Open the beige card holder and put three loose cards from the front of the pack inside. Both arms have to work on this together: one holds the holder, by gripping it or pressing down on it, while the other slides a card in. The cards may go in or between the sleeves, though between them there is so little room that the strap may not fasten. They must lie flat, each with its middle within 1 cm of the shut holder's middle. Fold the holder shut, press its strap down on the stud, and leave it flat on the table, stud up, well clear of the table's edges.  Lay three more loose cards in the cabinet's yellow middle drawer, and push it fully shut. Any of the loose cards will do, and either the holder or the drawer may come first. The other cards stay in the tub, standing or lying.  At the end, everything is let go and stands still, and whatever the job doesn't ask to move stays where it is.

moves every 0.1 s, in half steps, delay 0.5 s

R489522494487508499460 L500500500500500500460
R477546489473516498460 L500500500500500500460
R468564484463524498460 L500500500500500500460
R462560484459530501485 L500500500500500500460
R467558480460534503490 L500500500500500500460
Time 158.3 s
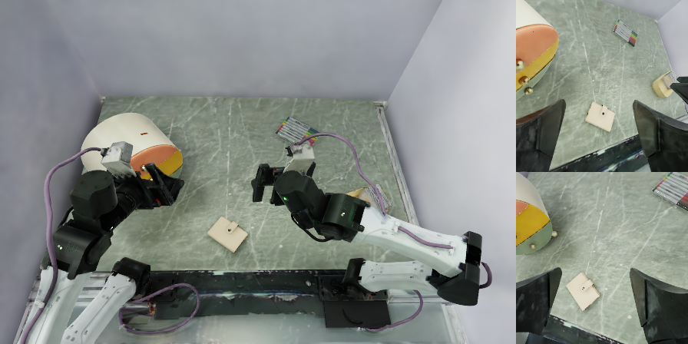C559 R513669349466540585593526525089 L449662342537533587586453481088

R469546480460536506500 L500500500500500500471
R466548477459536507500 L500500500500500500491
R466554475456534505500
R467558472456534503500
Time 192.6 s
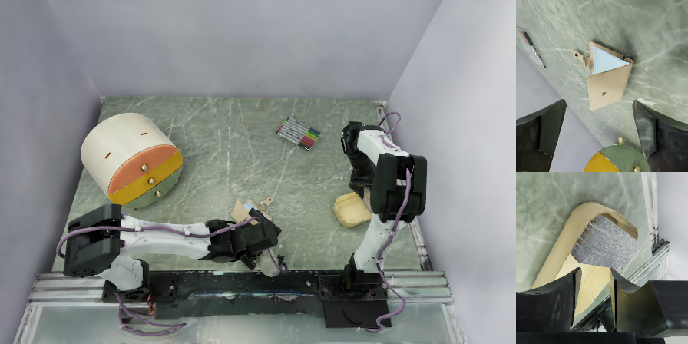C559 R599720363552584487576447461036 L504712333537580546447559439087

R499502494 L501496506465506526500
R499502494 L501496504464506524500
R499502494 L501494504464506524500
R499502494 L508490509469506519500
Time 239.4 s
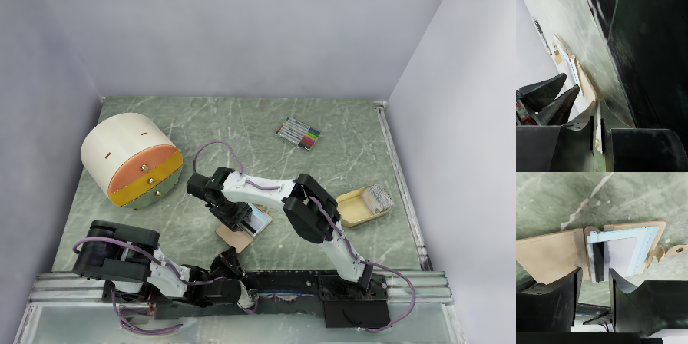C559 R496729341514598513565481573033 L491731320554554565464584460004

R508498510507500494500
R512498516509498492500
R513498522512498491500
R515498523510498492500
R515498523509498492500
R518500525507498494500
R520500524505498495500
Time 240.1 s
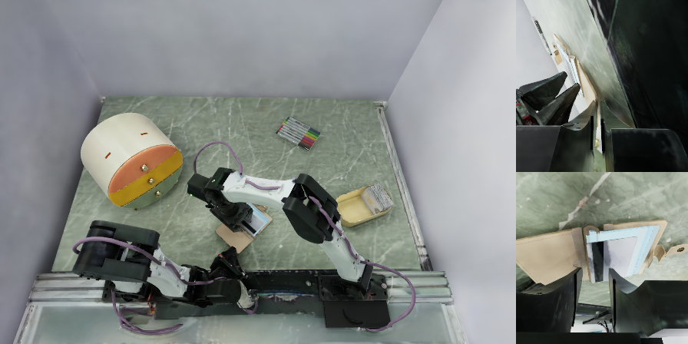C559 R496729341514598514565480573033 L491731320554554565464584460004

R522500526503498495500
R523496530
R520496528
R518496525
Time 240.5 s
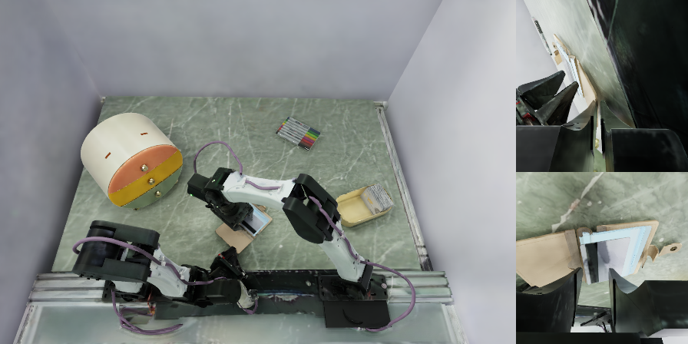C559 R497729342516597517564477573033 L491731320554554565464584460004

R515496521505498497500
R514496519505498495500
R514496519505498495500
R512496520505498495500
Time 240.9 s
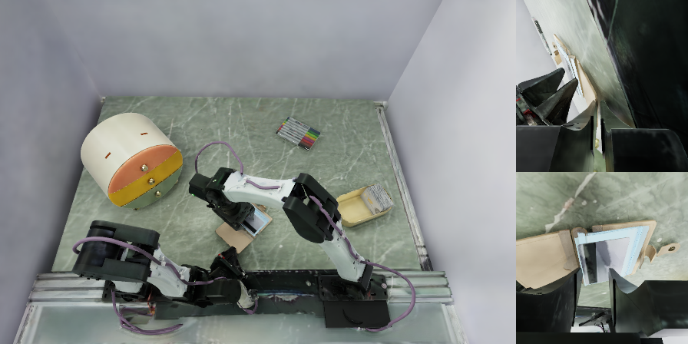C559 R498730343517597517564476573033 L491731320554554565464584460004

R510496518505498497500
R509496514505500497500
R506496511
R506496509
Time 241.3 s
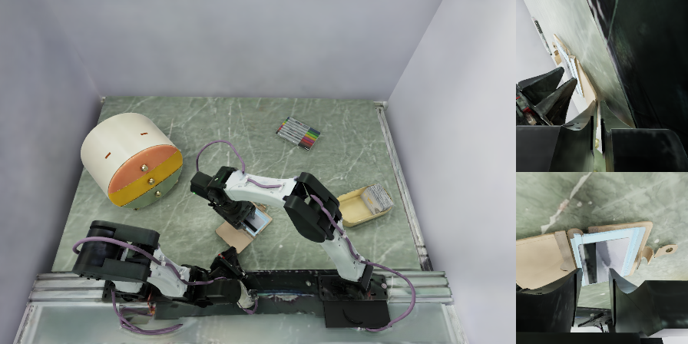C559 R499730344516597517564477573033 L491731320554554565464584460004

R504498507
R503498503
R503498503
hold
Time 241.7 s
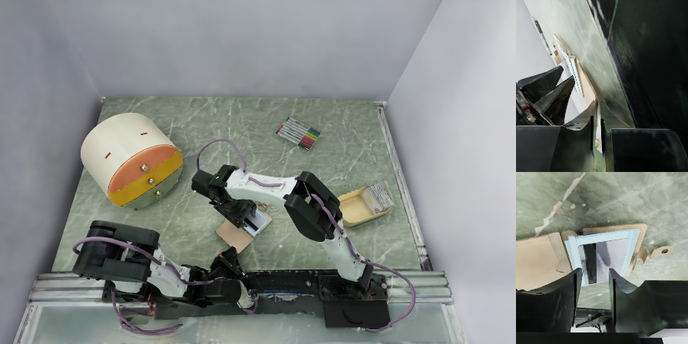C559 R499730345517597517564476573034 L491731320554554565464584460004

hold
hold
R498482498
R495466495
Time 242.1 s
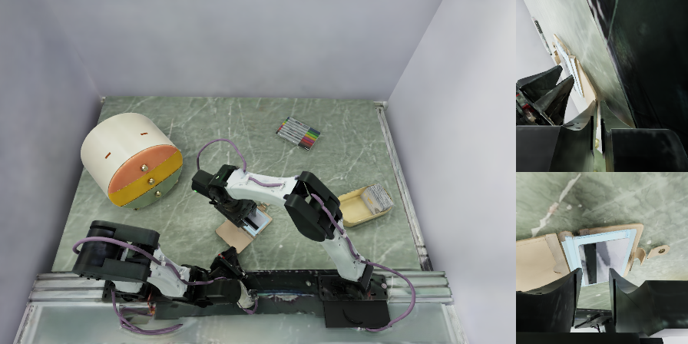C559 R500729346517597518563475573034 L491731320554554565464584460004

R497456503488500509500
R501450512476500522500
R502458520464500532500
R503468524457500538500
R500478529457496540500
R496486529457494540500
R495486534458492542500
R493486536458494544500
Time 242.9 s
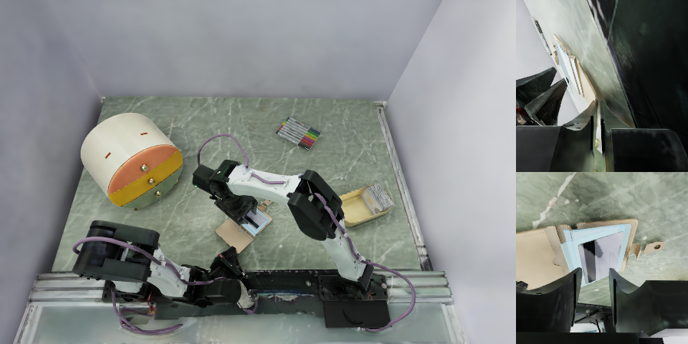C559 R500725346514598513565481574034 L491731320554554565464584460004

R472494504447492550500
R457504481440488554500
R449512470434486555500
R451510474433490557500
